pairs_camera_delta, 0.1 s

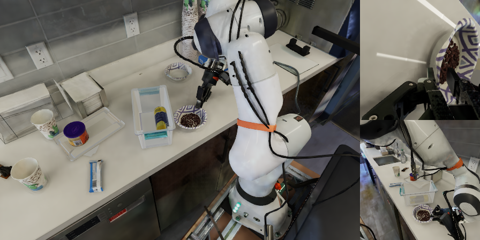R 88 -65 1161, -37 92 11, -41 -5 -91, 24. Camera 854, -1 -67 -74

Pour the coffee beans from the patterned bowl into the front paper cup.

position x=-4 y=+11 z=+0 rotation rx=+1.5 ry=+0.4 rz=-0.3 grip=-1
